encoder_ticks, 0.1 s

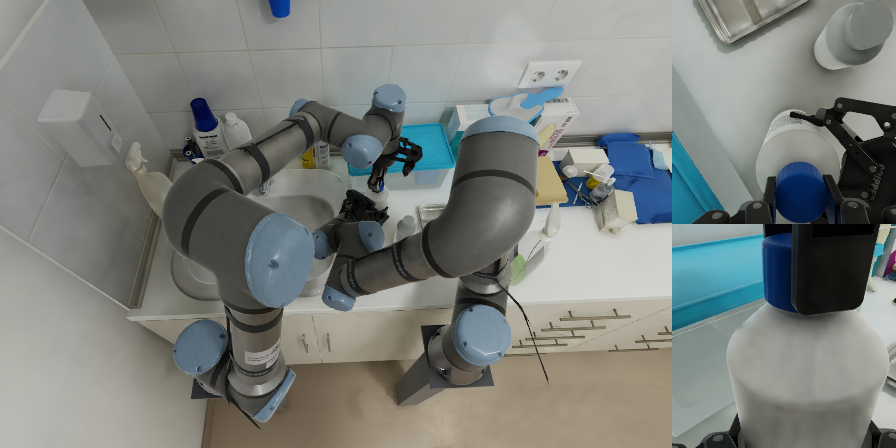R joints -20 -106 -133 -66 32 129, 450 -131 69, 69 -58 -44, -64 -77 0, 69. L joints -122 -108 -91 -70 90 84, 446 -126 173, 0 0 -100, -90 43 -1, 35. Camera -195 12 1015, 52 -1 -85, -4 -100 -1
1816,848,535,1297,2415,3513,69,664,816,1012,1248,3072,3001,35

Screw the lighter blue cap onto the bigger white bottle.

1817,848,535,1297,2415,3513,29,665,814,1014,1244,3069,3143,0
